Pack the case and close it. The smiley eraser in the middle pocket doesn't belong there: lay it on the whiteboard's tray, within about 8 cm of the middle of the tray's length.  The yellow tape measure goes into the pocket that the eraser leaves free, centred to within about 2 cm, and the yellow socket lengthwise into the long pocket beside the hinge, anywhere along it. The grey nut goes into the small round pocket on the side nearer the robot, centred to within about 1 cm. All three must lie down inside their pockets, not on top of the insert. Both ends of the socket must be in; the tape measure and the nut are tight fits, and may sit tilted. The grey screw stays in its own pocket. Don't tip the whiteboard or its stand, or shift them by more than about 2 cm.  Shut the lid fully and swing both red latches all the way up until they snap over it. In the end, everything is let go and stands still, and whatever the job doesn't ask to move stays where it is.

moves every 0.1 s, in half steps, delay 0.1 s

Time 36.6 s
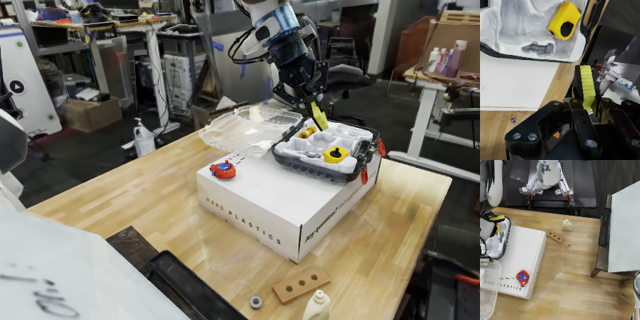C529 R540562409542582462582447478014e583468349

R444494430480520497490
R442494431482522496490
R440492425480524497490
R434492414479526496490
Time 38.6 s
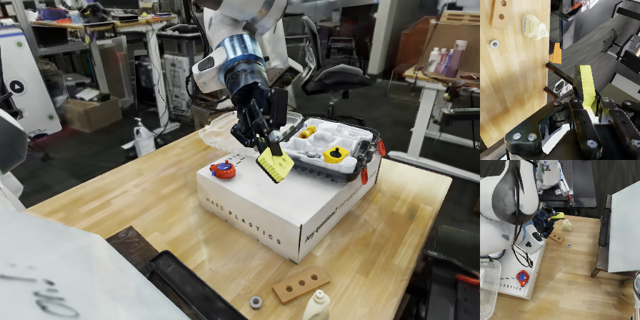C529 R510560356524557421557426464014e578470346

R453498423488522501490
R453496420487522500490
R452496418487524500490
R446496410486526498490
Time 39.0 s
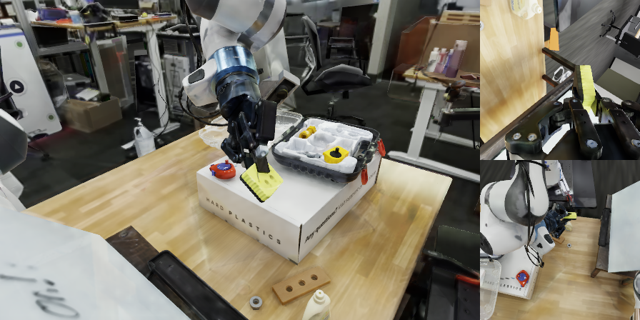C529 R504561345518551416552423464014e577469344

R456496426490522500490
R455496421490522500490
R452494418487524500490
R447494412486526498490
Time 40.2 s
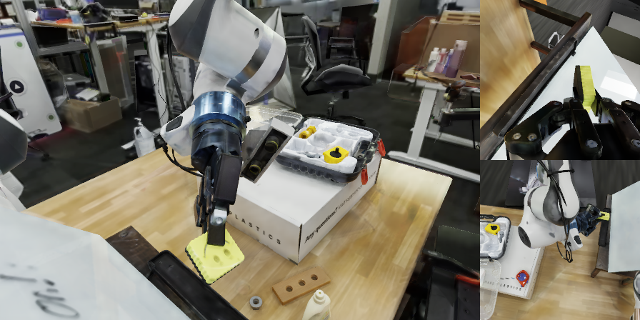C529 R490567316500539408538415464014e575467338

R481518485496506505490
R481518485496506505490
R479520486496506505490
R480518487496506505490
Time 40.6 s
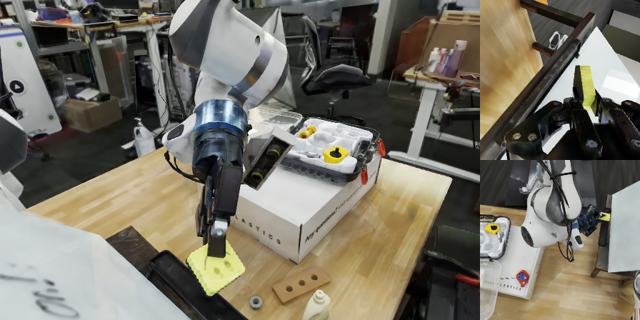C529 R490570315500539408537415464014e575468338

R480518487495506506490
R480518487496504508490
R480520487496504508490
R479514489496504508490
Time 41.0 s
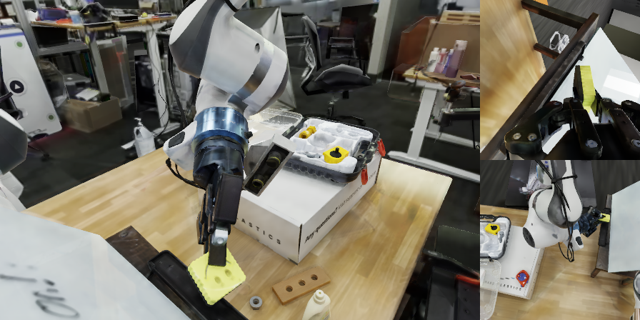C529 R490572314500539408537414464014e574468338

R479508489496504508490
R478504491496504508490
R478502494496504508490
R478502494496506508514
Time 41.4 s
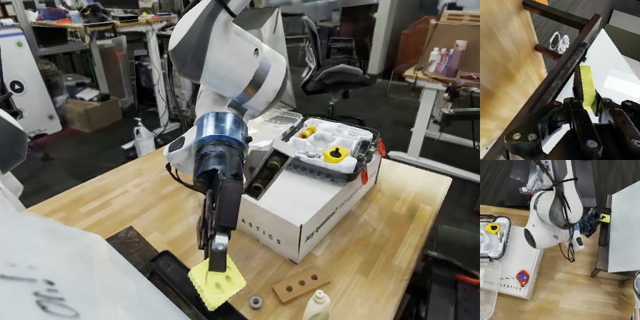C529 R490573313500539408537414464014e573469338

R478502494496506508512
R484502495498504507512
R489502496498502504505
R496500498
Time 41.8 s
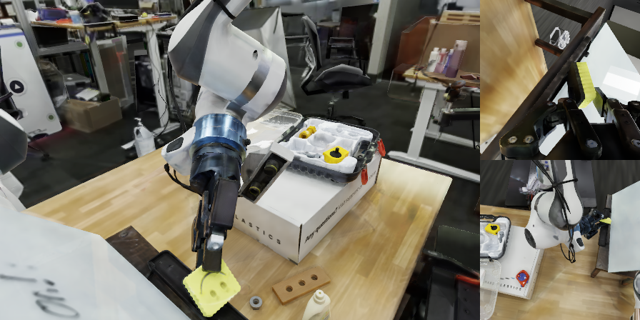C529 R488573313497537407539415464026e573469339

hold
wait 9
R496498511
R489496519
R484496532
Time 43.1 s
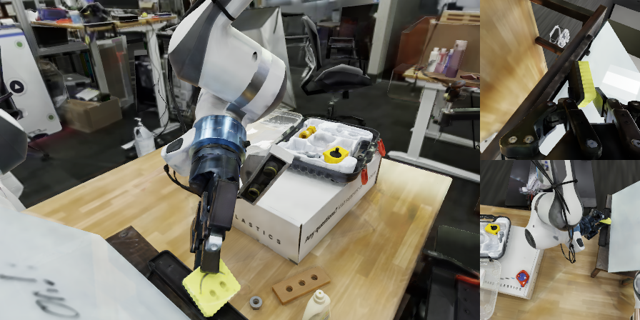C529 R487573313496537407539415464026e573469339

R482494542
R494492558509502495500
R506492571517504489500
R523494573531510484500
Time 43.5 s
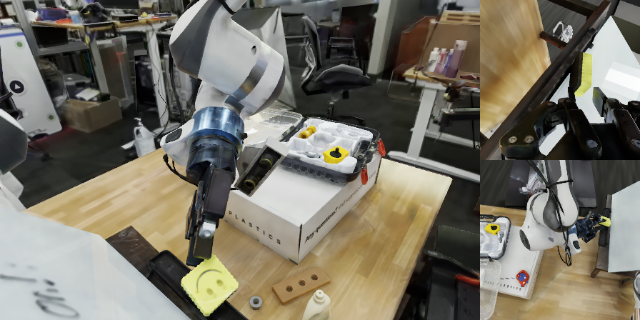C529 R485572320493539408539416461026e574469340

R533492573541514481500
R541494560549516478500
R549500548551518478500
R555512536553518477505
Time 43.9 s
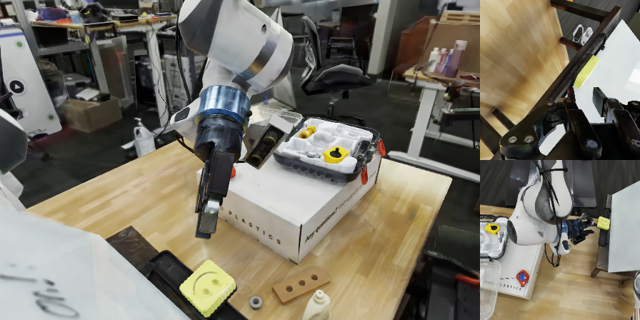C529 R487572331489557418529423443026e579465337

R556522527553520477505
R558528526553520477507
R558530526551520478500
R556530527551522478506
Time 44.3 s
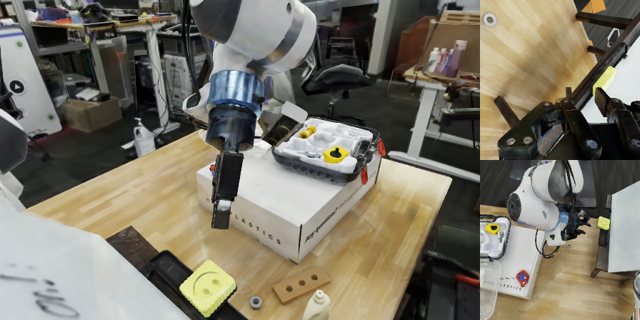C529 R492576336488576436515438423034e586459329

R556532530551522478500
R553534530551522478506
R553538530551522481500
R549546528551522481505
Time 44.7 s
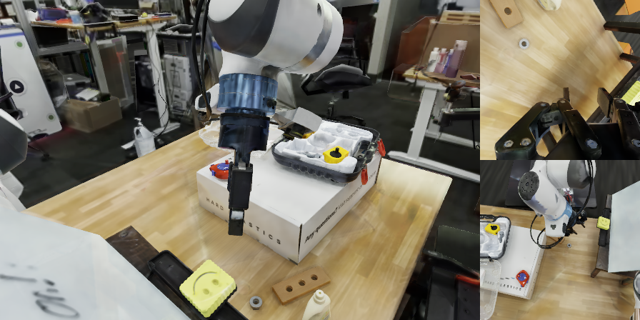C529 R497582341490590458501458409040e591455324

R548554529549522482500
R540570522545520483500
R532582518540518487500
R523574513531512488500
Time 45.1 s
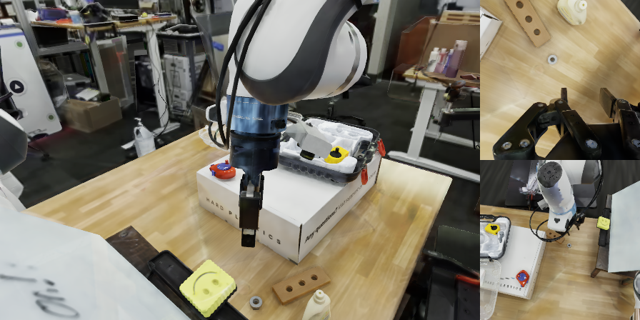C529 R502591345494598480489480403043e591455321

R513584507525510490500
R505588506520508493500
R502576506515506493500
R500572507512506493500
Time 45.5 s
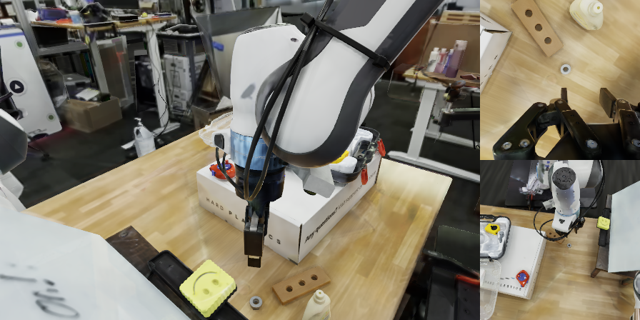C529 R504603344497599490484490402043e586457322

R500564510511504494500
R497556510512504496500
R497540510510502497500
R496536508509502495500
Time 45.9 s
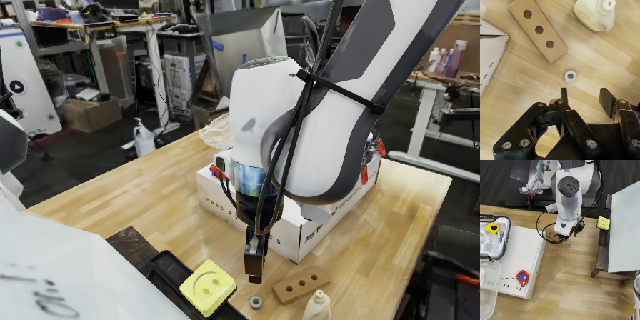C529 R505610345498600494482494402043e581460323

R496532508508502497500
R495530509508502497500
R495530509508502497500
R493526508508502497500
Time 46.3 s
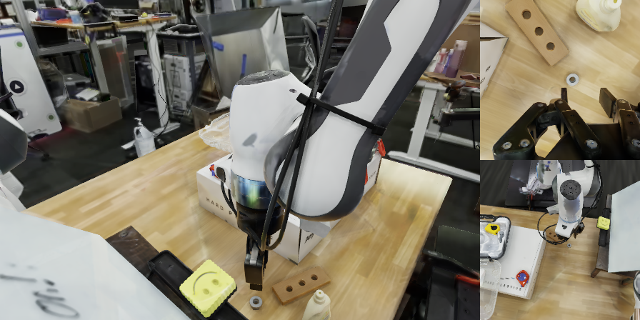C529 R505614345499600496481496402043e578462324

R492524509508500497500
R492524509508500497500
R490524510508500497500
R490520510506500498500
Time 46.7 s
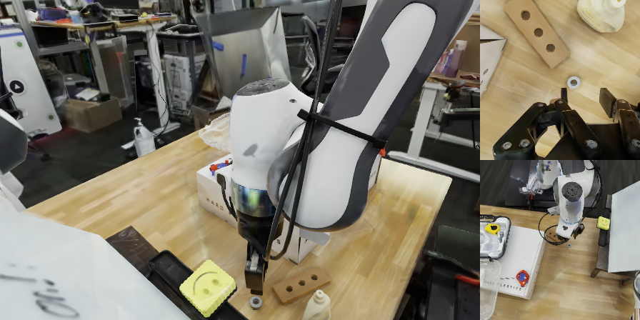C529 R505616344500600497480497402043e576463324

R490516510506500498500
R490512510
R492508509
R492508509
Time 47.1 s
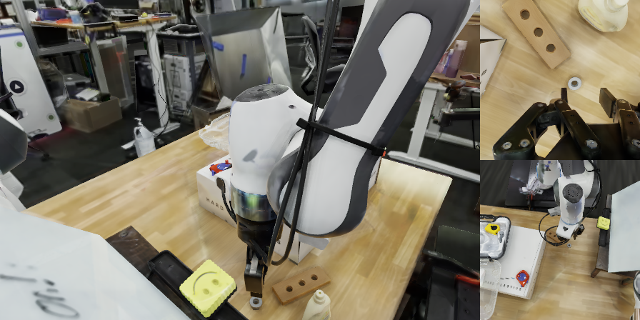C529 R505617345500600498480498402043e575464324

R492506509
R493506508
R494506505
R497504502
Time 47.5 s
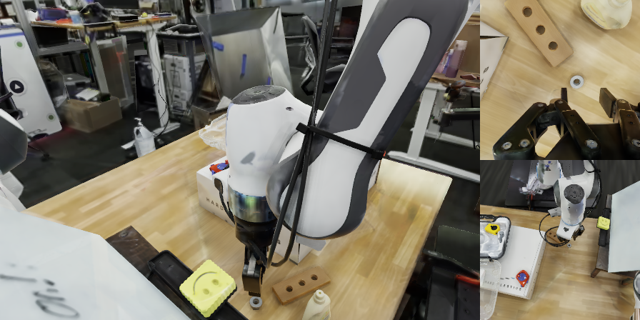C529 R504618346500600500480500402043e574464323

hold
hold
hold
hold
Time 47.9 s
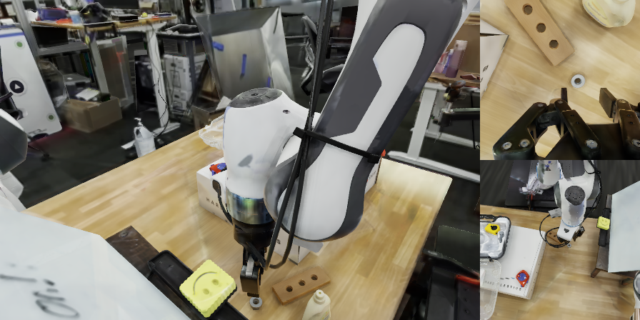C529 R504619346501600500480500402043e573465324

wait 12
R503518500
R504536499
R504538499
R503548500
R498552501
R496552501
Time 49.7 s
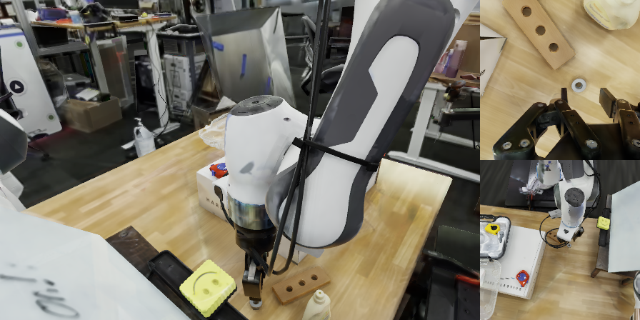C529 R505622346501600500480500402043e571466324

R494542502
R491538502
R488534501
R488534501
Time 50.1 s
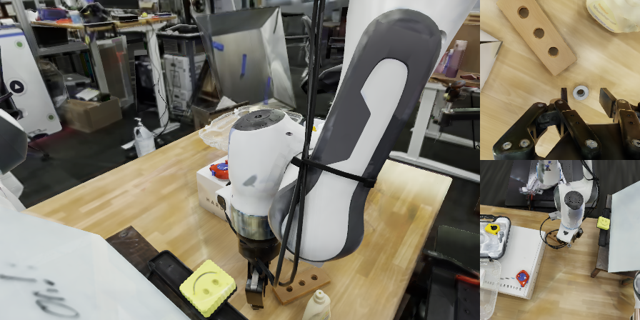C529 R506626346501600500480500402043e568469325

R488534501
R488536501
R488536501
R488532501
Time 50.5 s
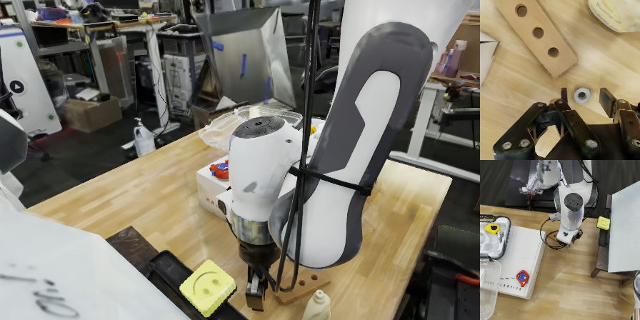C529 R506629346501600500480500402043e566470325

R487526500
R487520500
R487516500
R489516499
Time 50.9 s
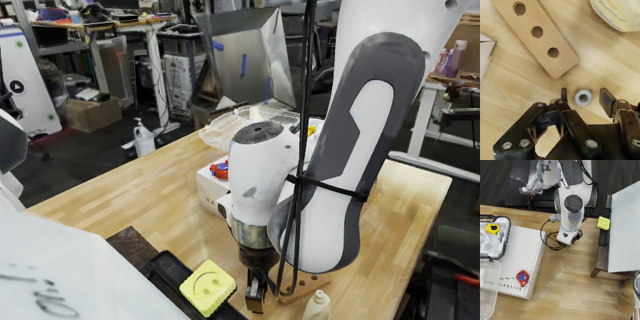C529 R506630346502600500480500402043e565471326

R490516500500500503460
R492514499498500501460
R494512499498500501460
R496506501498502501469
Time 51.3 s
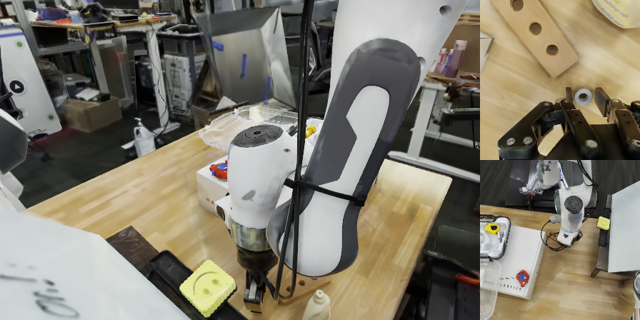C529 R505632346501600500480500402024e564472326

R498502501498500501476
R500502500500500500477
R502502499500500500476
hold
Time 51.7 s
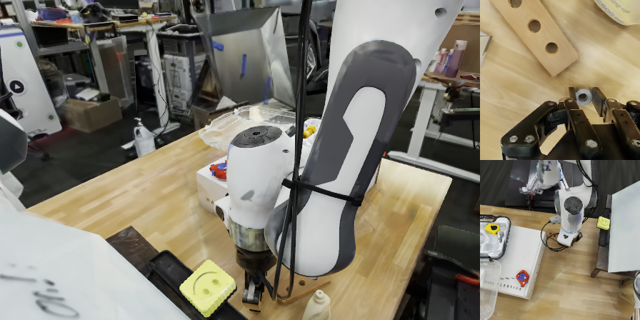C529 R504632346500600500480500402024e565472326

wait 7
R502472499
R502444499
R502396499
R504352499
R516320501
R526350500
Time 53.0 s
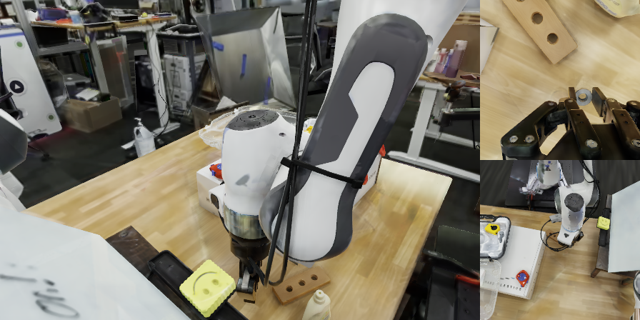C529 R500620347499600500480500402024e571467325

R538348504
R555352516499502496490
R563342530
R558376526
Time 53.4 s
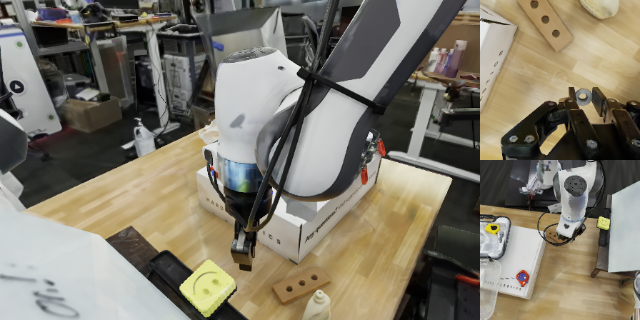C529 R501601349499600500479499402024e584458321

R569376538500502497490
R579378547501504494490
R588394561501504494490
R589408570
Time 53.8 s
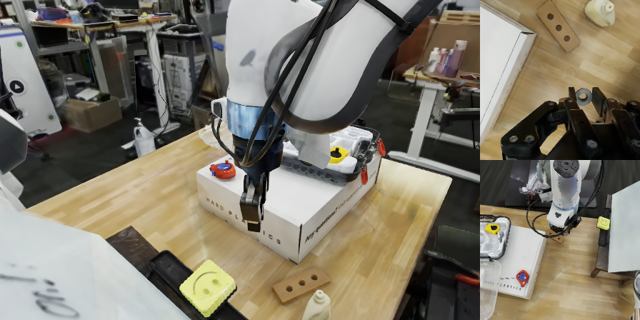C529 R506586356499600499477499403024e597453319

R592426573
R577450551
R577468551
R580478555501500494490
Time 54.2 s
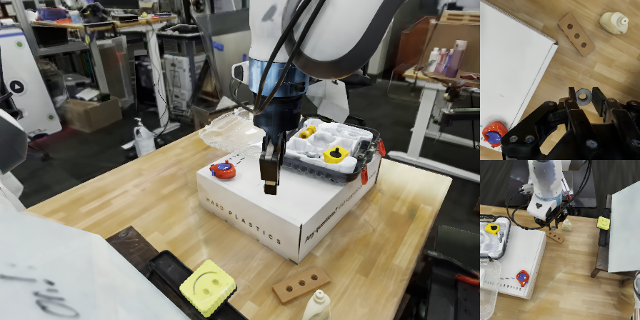C529 R513578366498600499476498403024e604451319

R587484567501500494490
R578484556501500494490
R578486556502500493490
R578486556502498493490
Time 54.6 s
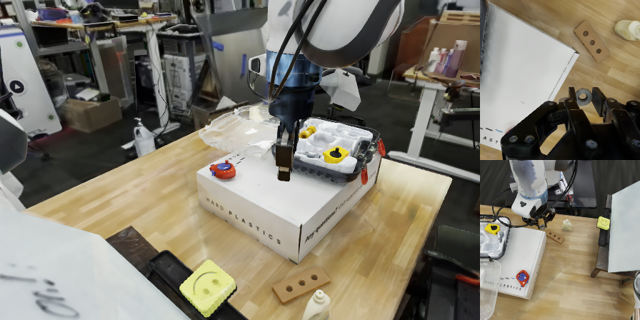C529 R520578376498600499474498403024e606451320

R583488562
R573486550
R574488554502500496490
R574490557
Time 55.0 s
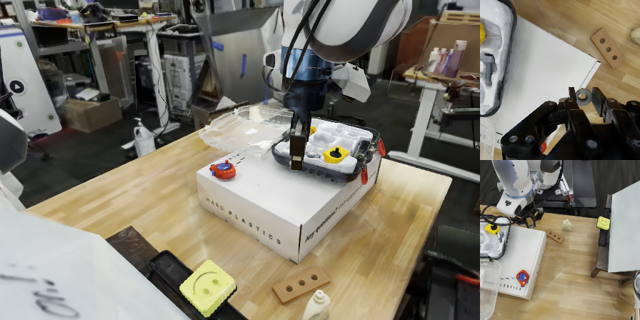C529 R528578386498600499474499403024e608451321

R578490566
R569492553
R567492557
R565494561501500494490
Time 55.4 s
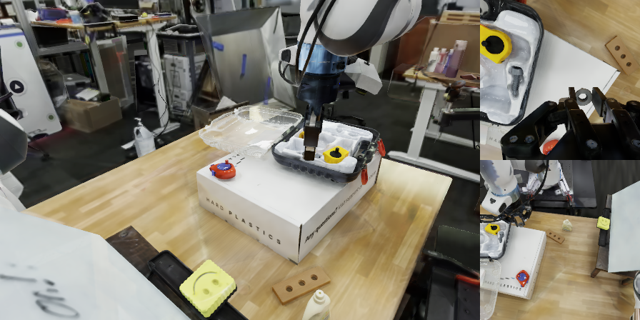C529 R536578395498600499473499404024e609451323

R568496572
R556496560
R557496565
R557496567
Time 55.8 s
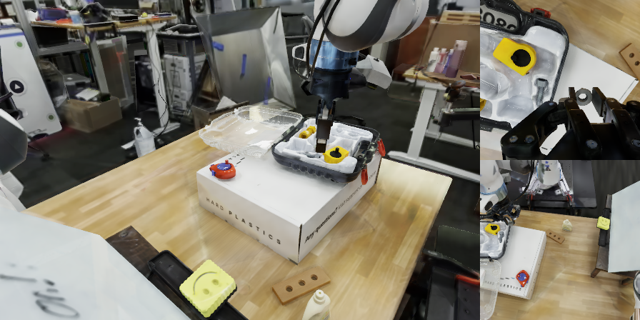C529 R543579404499600500473499404024e608451325

R563496578
R552494564
R553496565499500498490
R551496567
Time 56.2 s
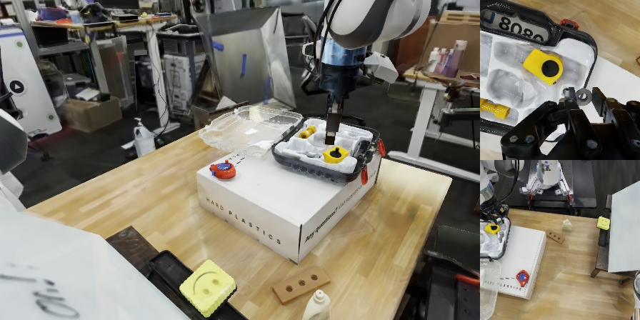C529 R551580414500600501473501404024e607452328

R556496573497502500490
R546496560
R548496562
R549496563
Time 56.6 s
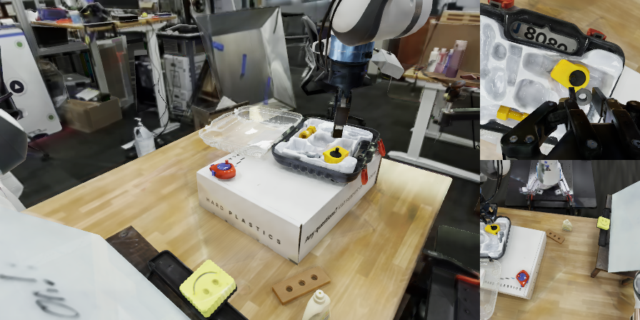C529 R558580424499600501472501404024e605454332

R552496568
R557496575496502498490
R559496576496502498490
R549494561495502496490
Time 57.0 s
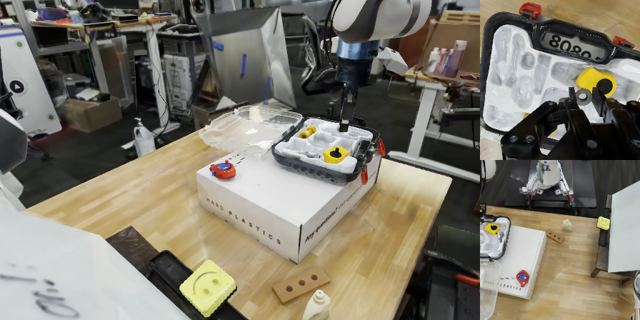C529 R565581435499600502472502404024e602455337

R543494553493502498490
R537492545493502498490
R533492540494502499490
R525490526494500499490
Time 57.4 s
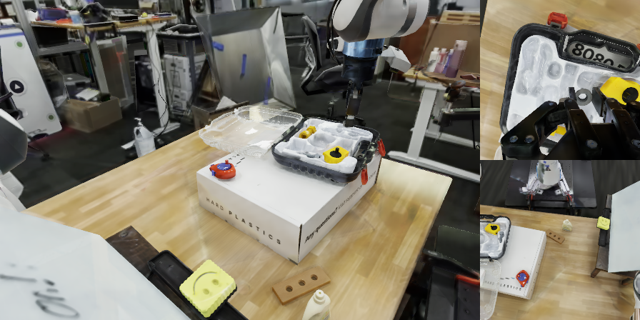C529 R571582443500600502471502404024e600458341

R523490520494500499490
R519488515494500499490
R518486514493500500490
R520486513493502500490
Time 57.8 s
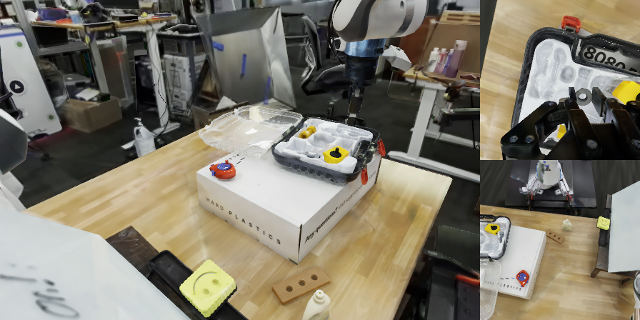C529 R573583447500600502471502404024e599459344

R517486509493502500490
R517486509
R517486509
R517486509
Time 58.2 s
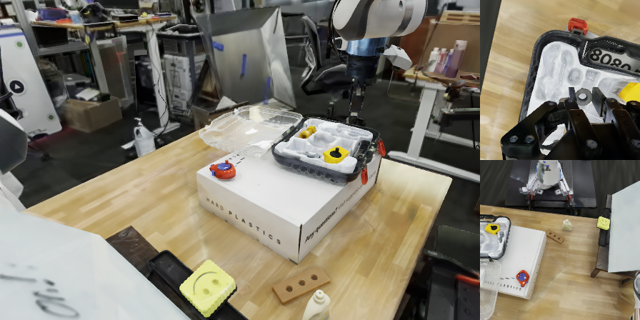C529 R575583449500600502470502404024e598460346

R514486505
R512486499
R509484495
R507484492
